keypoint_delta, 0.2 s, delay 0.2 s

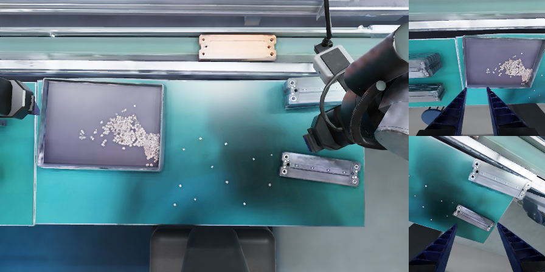R 212 551 37, 0 100 1, 91 0 42, 76. L -315 546 67, 0 100 1, 100 0 -1, 39. Camera 704, -1 100 4, 100 1 0

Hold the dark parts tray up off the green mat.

R508524476518500477481501517 L486527497493500498503499499
